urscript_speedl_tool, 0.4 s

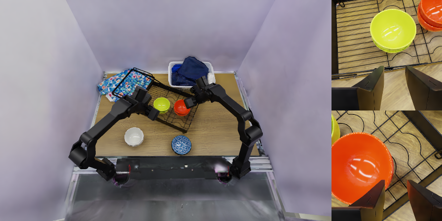R 183 808 528, -29 90 32, 89 13 44, 24. L -96 744 448, 33 81 48, 82 0 -57, 23. Camera 957, 0 87 50, 100 -1 0

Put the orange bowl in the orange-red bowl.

speedl(in_tool([-0.104, 0.066, -0.191, -0.23, 0.36, -0.05]), a=5) # right
rq_move(184) # right
speedl(in_tool([0.000, 0.000, 0.000, 0.00, 0.00, 0.00]), a=5) # left
rq_move(185) # left
